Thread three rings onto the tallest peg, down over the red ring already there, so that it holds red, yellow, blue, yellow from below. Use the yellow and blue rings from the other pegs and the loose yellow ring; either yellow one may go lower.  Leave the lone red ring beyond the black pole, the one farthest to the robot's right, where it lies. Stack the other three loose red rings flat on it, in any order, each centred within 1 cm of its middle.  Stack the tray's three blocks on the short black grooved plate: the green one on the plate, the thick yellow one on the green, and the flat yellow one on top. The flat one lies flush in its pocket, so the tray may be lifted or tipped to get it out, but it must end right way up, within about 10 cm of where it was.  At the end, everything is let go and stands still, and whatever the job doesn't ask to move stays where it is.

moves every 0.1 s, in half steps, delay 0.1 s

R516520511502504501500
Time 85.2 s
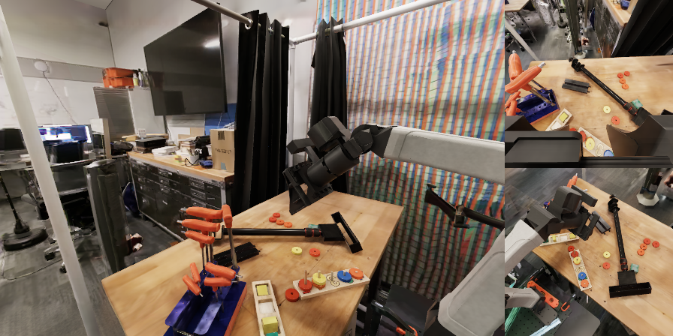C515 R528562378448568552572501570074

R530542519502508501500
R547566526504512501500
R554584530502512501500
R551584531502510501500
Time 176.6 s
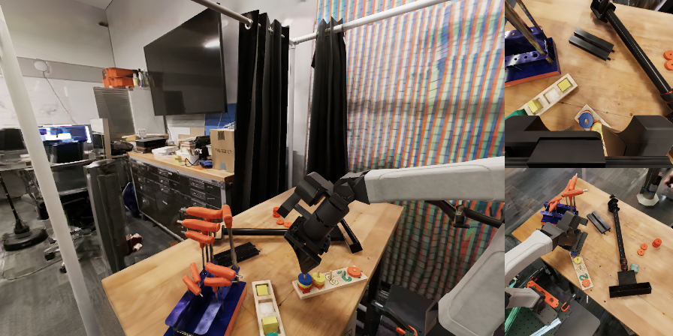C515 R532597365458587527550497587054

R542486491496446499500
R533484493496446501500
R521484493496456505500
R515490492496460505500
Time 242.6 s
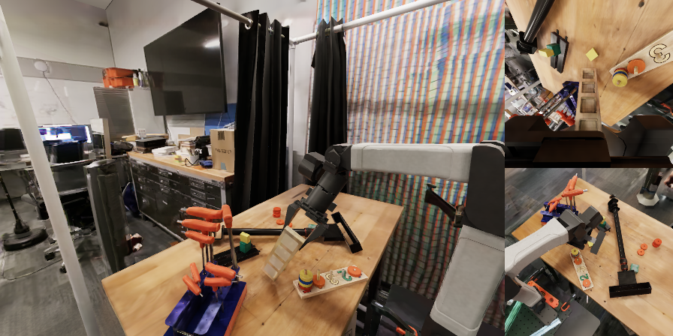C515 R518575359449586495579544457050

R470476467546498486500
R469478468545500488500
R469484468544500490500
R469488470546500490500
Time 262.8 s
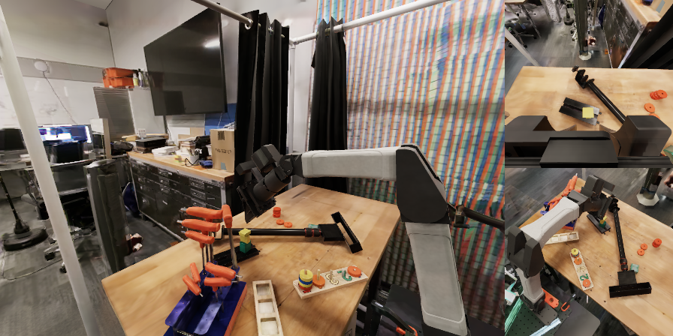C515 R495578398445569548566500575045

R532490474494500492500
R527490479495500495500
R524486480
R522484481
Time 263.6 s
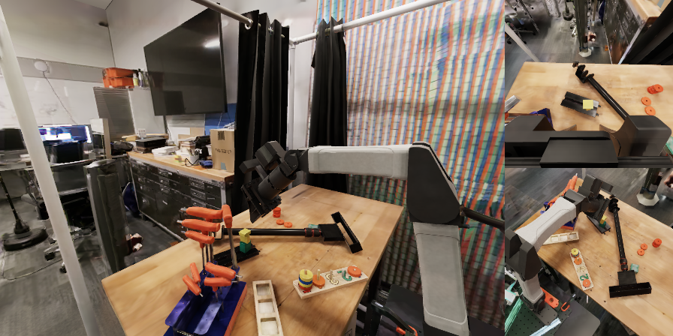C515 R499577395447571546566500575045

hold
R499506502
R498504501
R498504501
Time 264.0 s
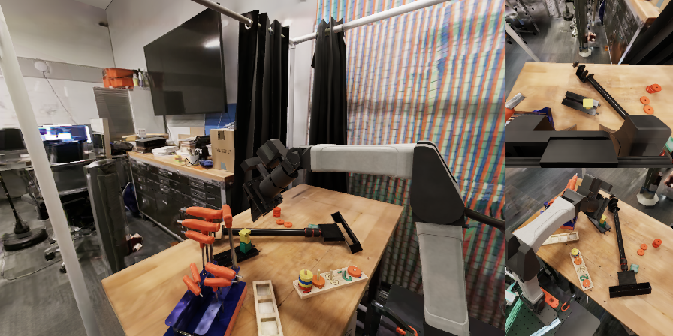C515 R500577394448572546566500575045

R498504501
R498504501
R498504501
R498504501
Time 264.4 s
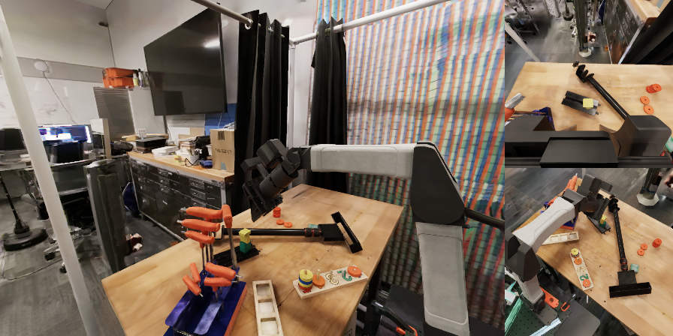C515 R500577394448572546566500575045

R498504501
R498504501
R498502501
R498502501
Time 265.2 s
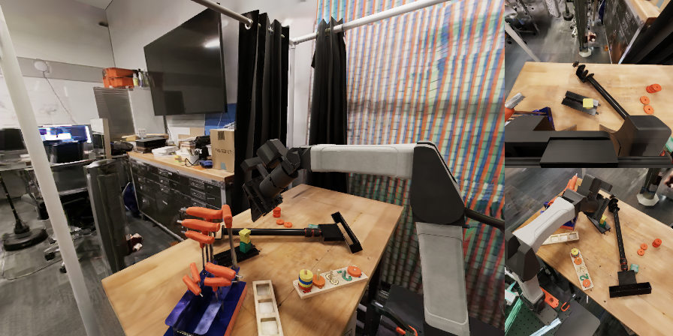C515 R500577394448572546566500575045

hold
hold
R499502504
done
